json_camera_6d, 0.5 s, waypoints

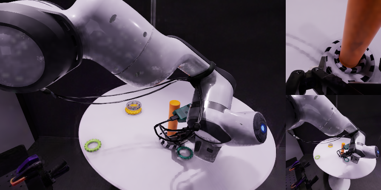R 129 159 693, -41 25 88, 84 -27 47, 84. Camera 525, 0 -87 -48
{"arm": {"position": [0.129, 0.159, 0.693], "rotation": [-0.357, -0.929, 0.094, 0.839, -0.275, 0.470], "gripper": 0.084}}

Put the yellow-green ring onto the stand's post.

{"arm": {"position": [0.105, 0.173, 0.622], "rotation": [-0.367, -0.925, 0.098, 0.829, -0.278, 0.486], "gripper": 0.084}}
